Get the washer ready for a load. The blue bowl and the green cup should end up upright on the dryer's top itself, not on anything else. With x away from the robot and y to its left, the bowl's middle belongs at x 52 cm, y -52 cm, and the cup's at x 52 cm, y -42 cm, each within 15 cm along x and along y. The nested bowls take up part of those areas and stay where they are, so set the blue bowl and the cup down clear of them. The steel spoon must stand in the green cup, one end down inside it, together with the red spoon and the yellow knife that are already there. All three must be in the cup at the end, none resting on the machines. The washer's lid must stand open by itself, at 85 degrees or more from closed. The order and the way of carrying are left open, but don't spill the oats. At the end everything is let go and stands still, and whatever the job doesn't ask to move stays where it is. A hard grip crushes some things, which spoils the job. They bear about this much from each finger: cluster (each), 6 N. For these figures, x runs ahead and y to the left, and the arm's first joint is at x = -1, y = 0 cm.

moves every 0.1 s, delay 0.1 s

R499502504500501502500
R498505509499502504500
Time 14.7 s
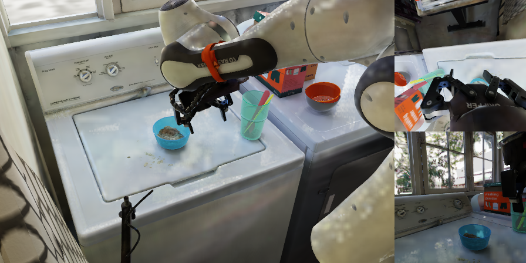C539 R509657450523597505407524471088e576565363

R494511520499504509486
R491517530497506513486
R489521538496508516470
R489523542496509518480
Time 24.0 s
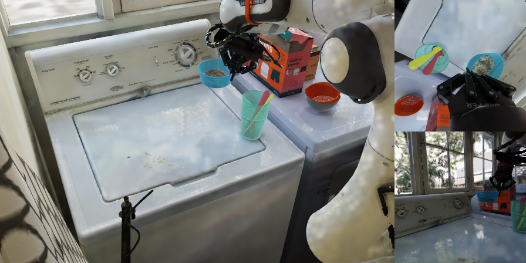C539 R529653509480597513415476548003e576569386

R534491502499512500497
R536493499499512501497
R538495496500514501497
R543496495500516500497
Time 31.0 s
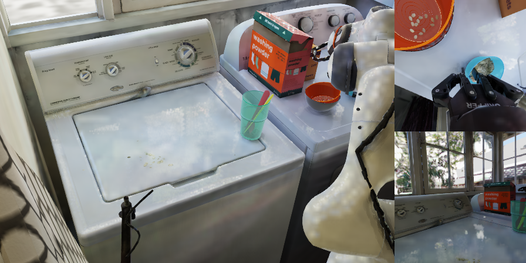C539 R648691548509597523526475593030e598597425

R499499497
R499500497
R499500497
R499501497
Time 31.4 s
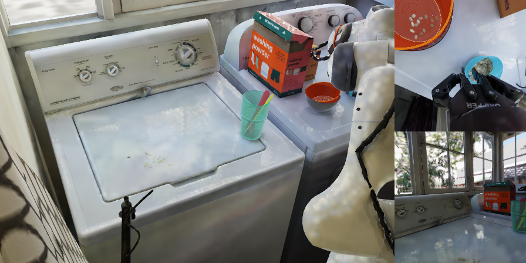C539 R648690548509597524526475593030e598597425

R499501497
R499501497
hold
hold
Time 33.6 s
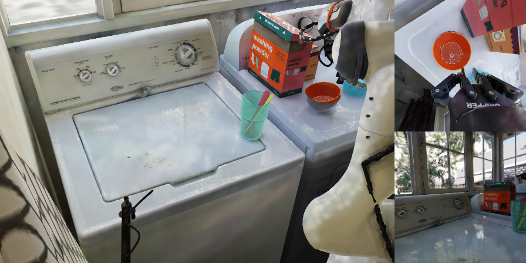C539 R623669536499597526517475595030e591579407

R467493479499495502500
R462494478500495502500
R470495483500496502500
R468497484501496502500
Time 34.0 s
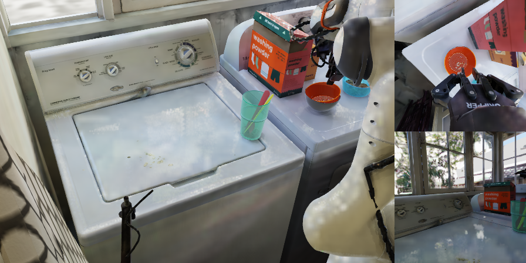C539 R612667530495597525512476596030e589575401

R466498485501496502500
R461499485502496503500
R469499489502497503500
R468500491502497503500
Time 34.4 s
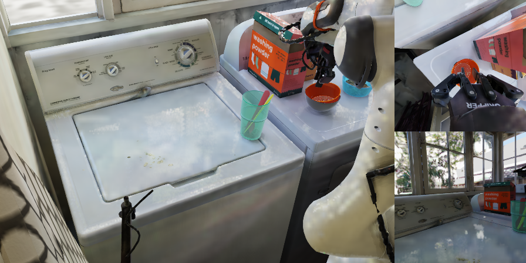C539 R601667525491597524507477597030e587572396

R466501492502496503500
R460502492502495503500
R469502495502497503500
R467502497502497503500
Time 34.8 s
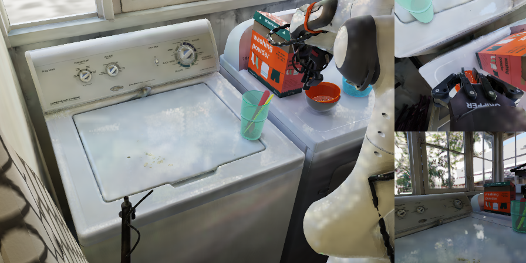C539 R589667522487596524502476597030e585571393

R465502500502497503500
R460503501502496504500
R468503502501497503500
R467503505501497503500
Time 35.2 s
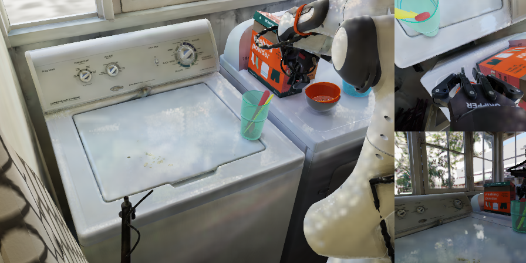C539 R578668521483596524498476597030e583570391

R465503507502496503500
R460504510502496504500
R468504510502497503500
R467505514501497503505
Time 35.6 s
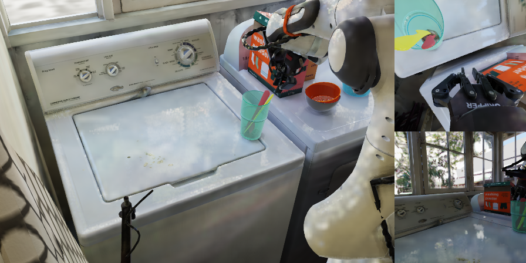C539 R566669520479595523493475597030e582570391

R465507518501497503505
R460508521501496504500
R467507522501497503500
R466507525501497503500
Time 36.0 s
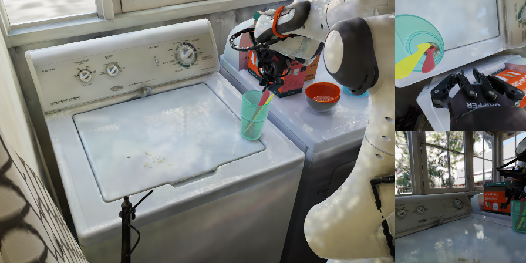C539 R555670520475594522489474596036e580571393

R463507527502497504500
R458506529502496504500
R466506527501497504500
R464507527501497503500
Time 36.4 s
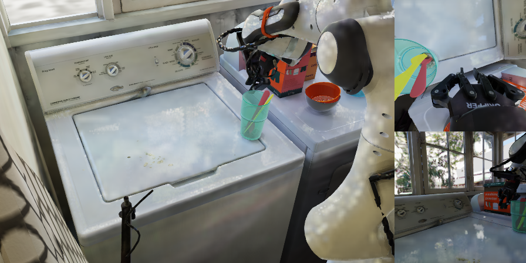C539 R544671523472593522484473595036e578573396

R462507528501497504500
R456508529501496504500
R464507527501497504500
R463508527501497503500
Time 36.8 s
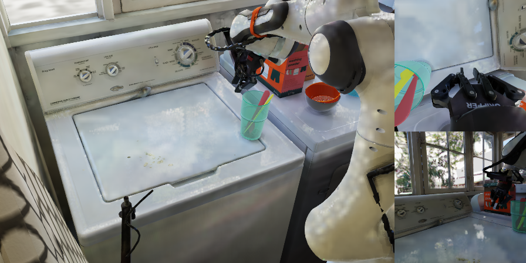C539 R532672526468592521480472594036e576575401

R461509527501497504500
R456509528501497504500
R464508525501498504500
R462509525501497503505
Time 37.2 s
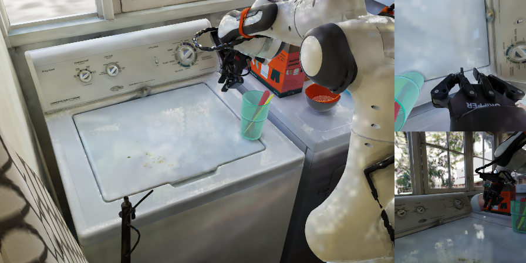C539 R521673529465591520476471593036e573578405

R459510525501497504505
R454510526501496504500
R462510524500498503500
R461511524500497503500
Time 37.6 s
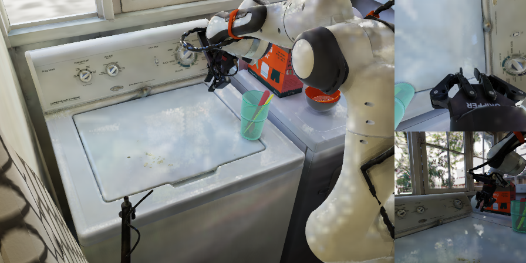C539 R510674531461590519473469591041e570582410

R459511523500497504500
R454511523500497504500
R462511520500498503500
R460511520499497503500
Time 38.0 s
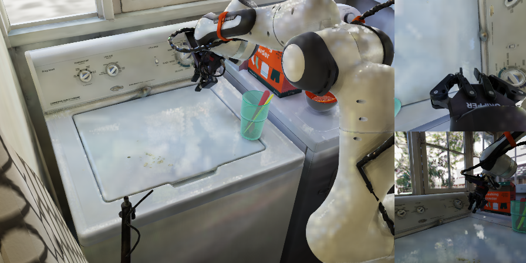C539 R498675534458589518469467589041e567586415

R458512521499497503500
R453512521499496503500
R462512519499497503500
R461513519499497502500
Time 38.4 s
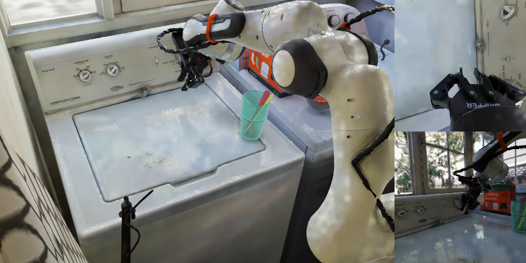C539 R486676536454587517466465588041e563592419

R460513519498497502500
R457513519498496502500
R463513518499497501500
R467513518499498501500
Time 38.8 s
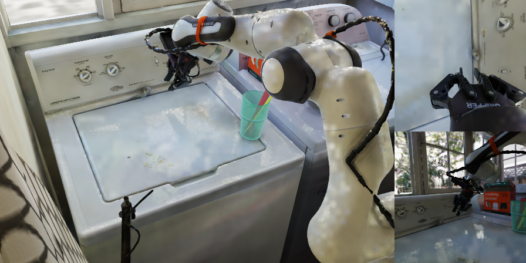C539 R475677538450586515464464586041e559599423

R472514517499498500500
R476513516
R479512515499499499500
R482512513
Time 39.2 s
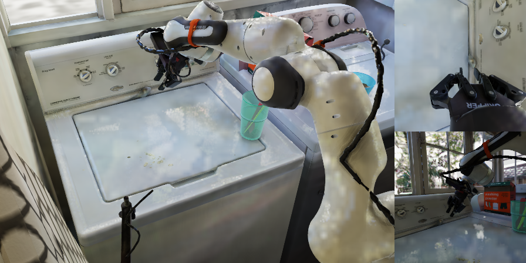C539 R467678540448584513461463584041e556605426

R485512512499500499500
R490512510
R491512509
R492512508
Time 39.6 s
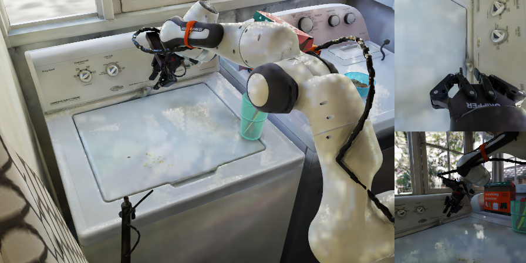C539 R462678541446583513460462583041e554610428

R490512508498501498500
R489512508
R492512507
R495512507499501497500
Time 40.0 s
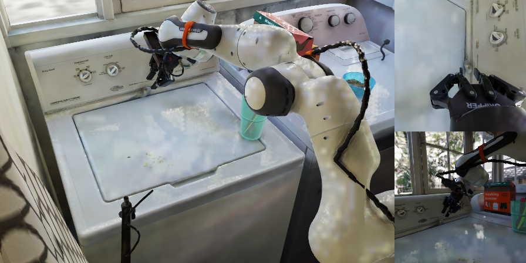C539 R460678542446583512460462583041e552612429

R497512506499501497500
R498512505499502497500
R499512505498502497500
R499512504498502497500
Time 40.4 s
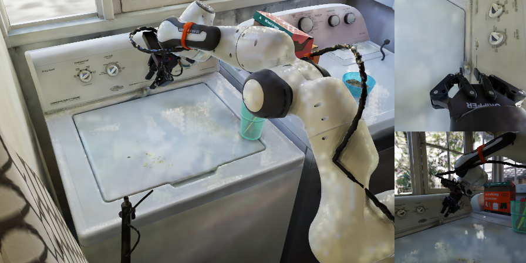C539 R459679542446583512459462583041e552615430

R499509506
R499502507
R499496507
R500493505
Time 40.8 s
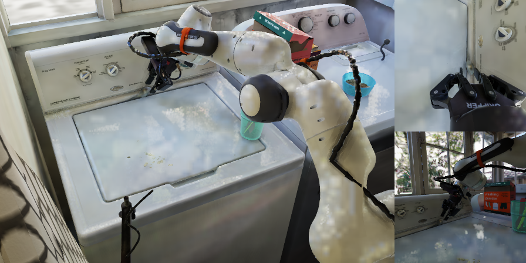C539 R459683543448585510460465584041e550618431

R501493502
R501496500
hold
R502501498
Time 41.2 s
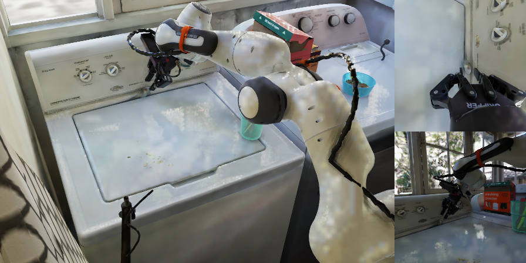C539 R459681544448584512460464584041e550619431

R501501498
R501501498
R501501498
R501501498
R501501498
R501500498
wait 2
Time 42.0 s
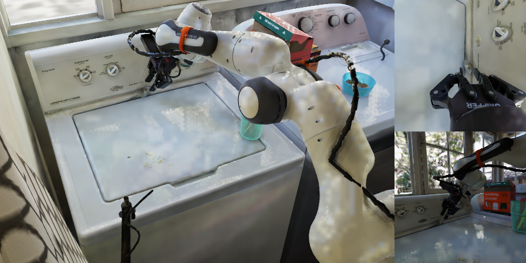C539 R459682544448585511460464584041e550619431

R501498499
R501498499
R501498499
R501498500
hold
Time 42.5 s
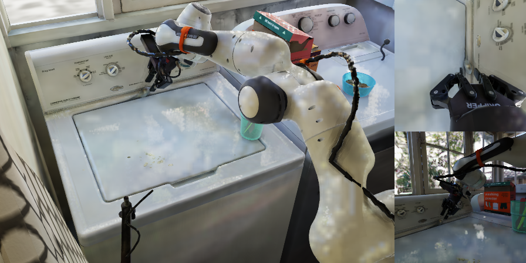C539 R459682544448585511460464584041e550619431

hold
hold
hold
hold
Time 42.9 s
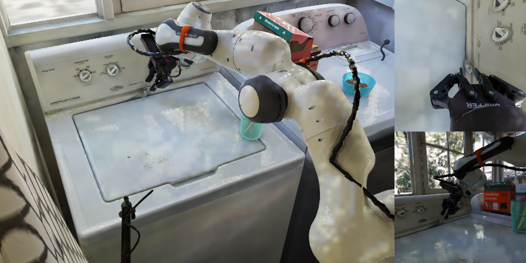C539 R459681544448585511460464584041e550618431

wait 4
R495501499
R492502498
R483504496500500501489
R474507494500500501489
R469510494500500501485
R467513496501501501493
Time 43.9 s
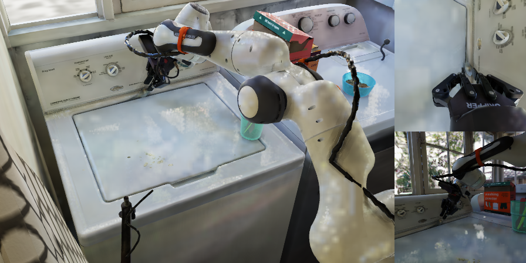C539 R456682542448585510459465584028e549619430

R475512502501501501495
R480514506
R485515510
R488514510
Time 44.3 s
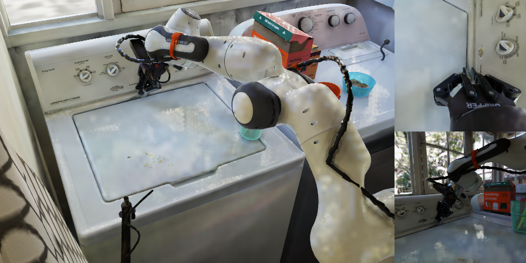C539 R450685539447584510458464584022e546622430

R490515509
R492515507
R493514506
R495513505
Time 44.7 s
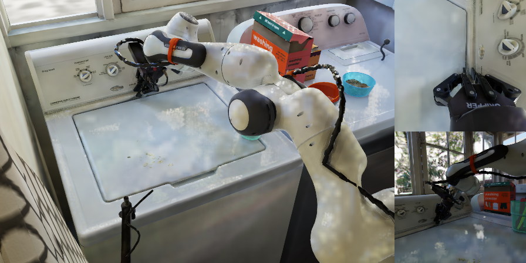C539 R448688541446584510459463584022e544627431

R496513505
R497511504
R497510504
R497509504
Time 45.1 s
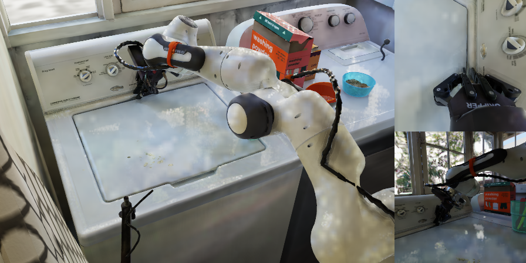C539 R447690541446584510459463584022e544630431

R498508504
R498507503
R498507503
R498507503
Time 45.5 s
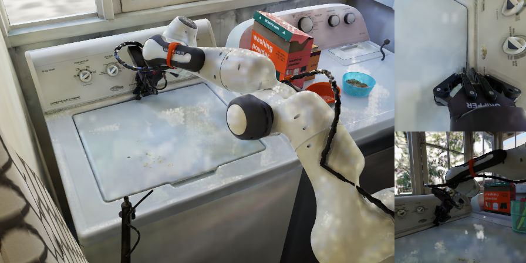C539 R447691541446583510459463584022e544630431

R498507503
R499506503
R500505502
R501505502
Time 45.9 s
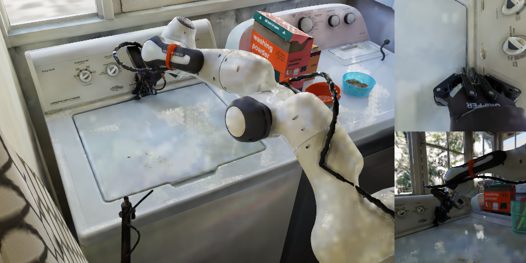C539 R446691541446584511460463584022e543632431

R502505502
R502505501
R502505501
R502505501500500498478
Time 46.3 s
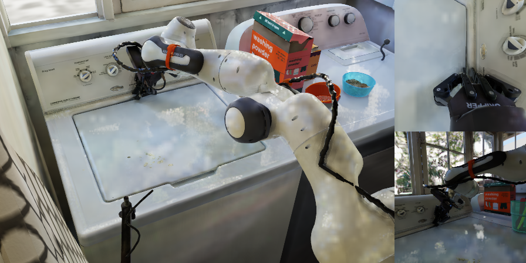C539 R446691541446584511460463584022e543632431

R502505501500500498478
R502504501500500499482
R502505501500501499488
R503505502500501499490
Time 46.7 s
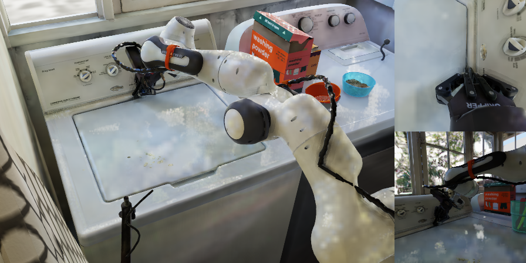C539 R446691541447584511459463584010e542633431

R503505502500501499491
R503505502500501499491
R503505503
R503505503
R503504503
R503504503
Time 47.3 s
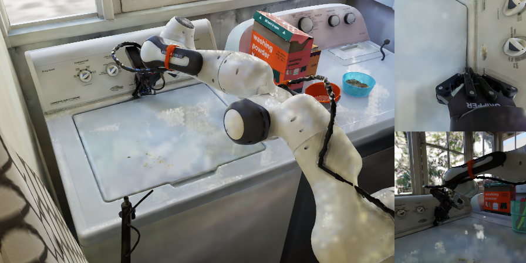C539 R446691541447584511459463584009e542634431

R503504503
R503505503
R503504503
R503504503
R503504503
R503504503
R503504503
R503504503
R503502503
R503500503
R506495506
R509491509501501500491
R515488514502501499492
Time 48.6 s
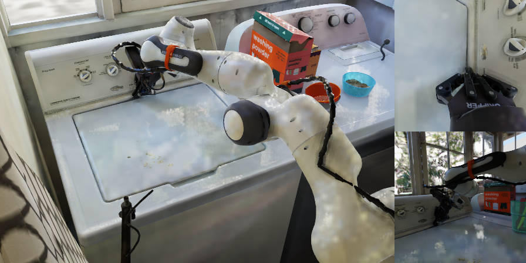C539 R445691541447584511459464584009e542634431

R521485519503502499492
R527482523504502499492
R531480526504502499492
R534479528504502499492e512495506
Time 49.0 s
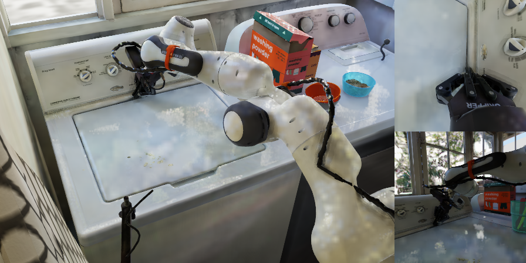C539 R446691541447584511459464584009e542635431

R537478530504502499492
R539477532505502499492
R541476533505502499492
R542475534505503499492
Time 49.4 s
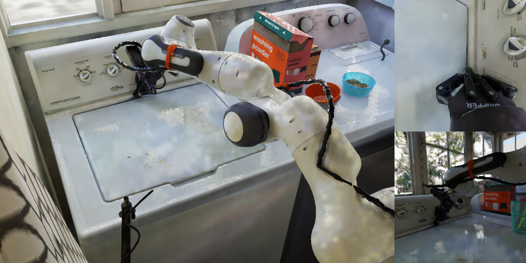C539 R446691541448585510459464584008e543635431

R542475534505502499492
R542474534505502499493
R531478526505501501495
R513483513503500501495e507495503
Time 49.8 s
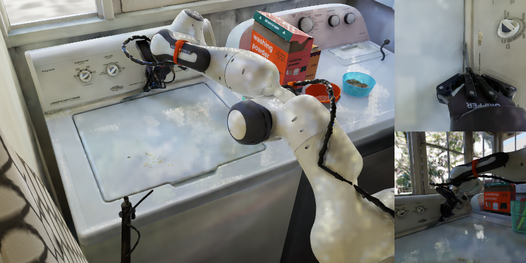C539 R456688548450585513460463584005e545635433

R502485505502499501495e502495500
R497484502502498502496
R496484502501499503496e501494500
R498484503501500504496e502493500
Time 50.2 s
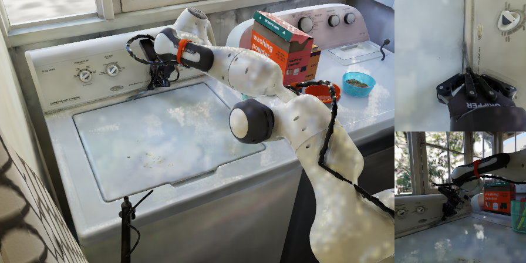C539 R459688550451586514459463583005e546636434

R498484503501500504496e502492500
R498485503501500503496
R499486502
R499490501
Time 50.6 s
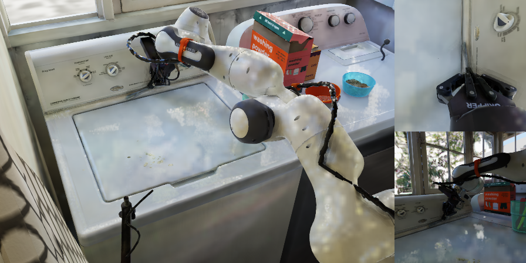C539 R458686551449585515461462584005e547636434

R499495499
R499500498
R499503498
R500504498
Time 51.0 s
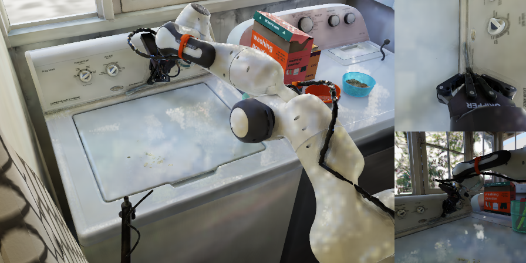C539 R458683551448584516461460583005e547635434

R500503498e501495500
R501503499e501495500
hold
hold
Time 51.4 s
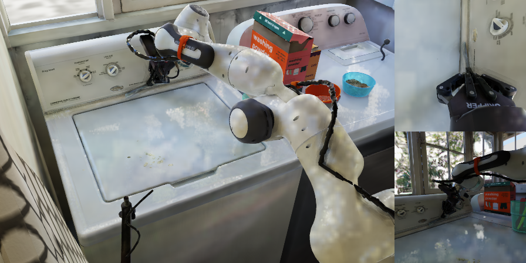C539 R458684550449585515460461583005e546635433

R501499501
R502499501
Re501495500
hold
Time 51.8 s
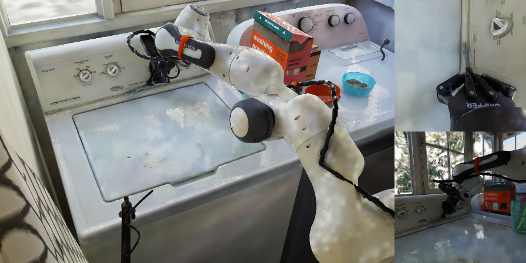C539 R458684550449585515460461583005e547635434

hold
hold
hold
hold
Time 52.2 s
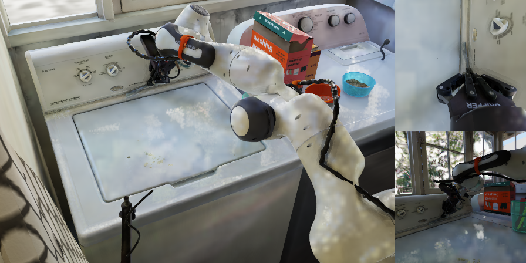C539 R458684550449585515460461583005e547634434

hold
hold
hold
R503497500
R505494499
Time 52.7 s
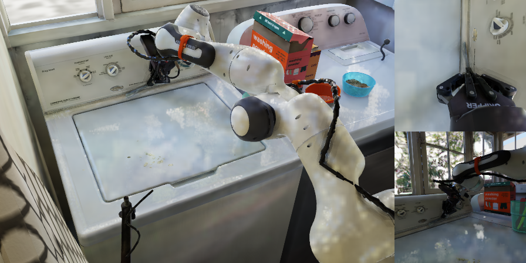C539 R458684551449585515460461583005e547633433

R512485496
R519477492
R531467483
R539460474499498499496
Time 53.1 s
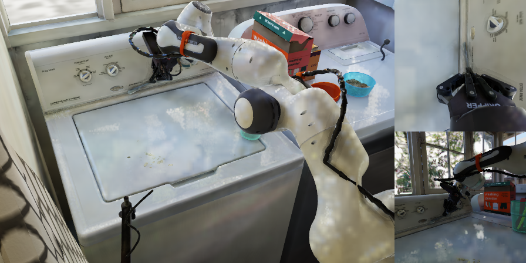C539 R461680551449585517462460583005e550626432

R548456463501497495496
R552454453502496492496
R554455445503496487496
R557460441504496483496
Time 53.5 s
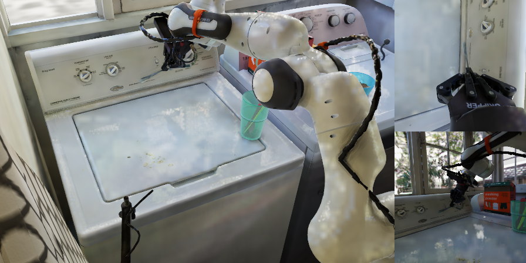C539 R474665547453586520460459582005e557604426

R560461443507496479496
R560459446509496478496
R559458448510496478496
R558457449510497478496
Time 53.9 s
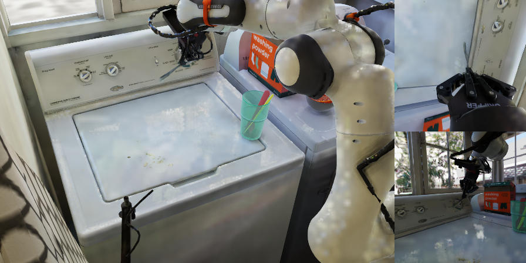C539 R491652533469592524449463578005e564584410

R557457450509497478496
R557456450509497478496
R556456451509497478496
R555455452509497478496
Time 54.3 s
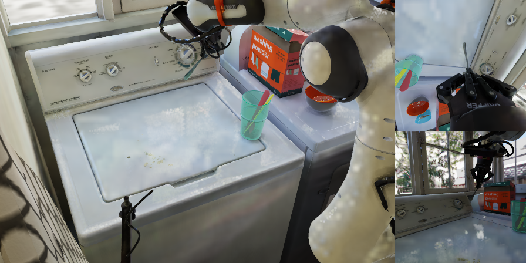C539 R509639521489593534439467572005e570572392

R549461457508498480496
R542467462507498483496
R537473467506498484496
R526481477504498488496
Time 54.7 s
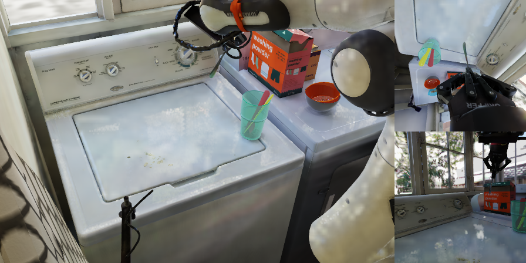C539 R525628509507591542432473568005e576566375

R526485478505498488496
R528487477506498487496
R532488476506498485496
R525489479505498488496
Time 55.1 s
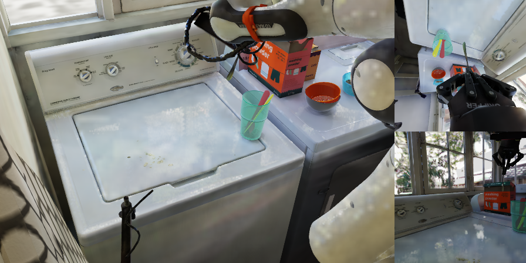C539 R535625502517587546428479566005e580565366

R522490481505498489496
R519492484505498490496
R517493487505498491496
R513494489504499492496
